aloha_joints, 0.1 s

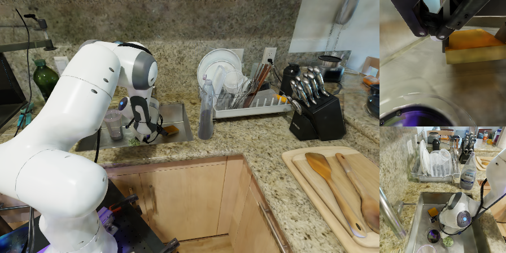R joints 26 53 13 -97 -103 151 132, 584 417 29, 63 2 -77, -8 -99 -10, 63. Camera 9 -397 739, 57 59 -57, 72 -70 0
[0.449, 0.923, 0.232, -1.698, -1.803, 2.637, 2.302, 0.71]

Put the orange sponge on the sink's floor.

[0.447, 0.909, 0.233, -1.712, -1.799, 2.637, 2.299, 1.00]
